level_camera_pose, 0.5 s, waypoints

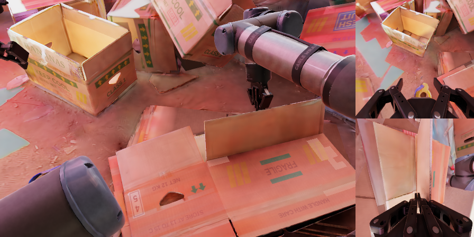R 263 657 697, 12 88 -46, 20 -47 -86, 4. L -446 453 675, 4 88 48, 100 0 -9, 87. Camera 867, 0 69 72, 100 0 0
R566664424512588454520453414004 L389613419504588548600500491087

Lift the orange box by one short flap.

R565663424511588454520453414000
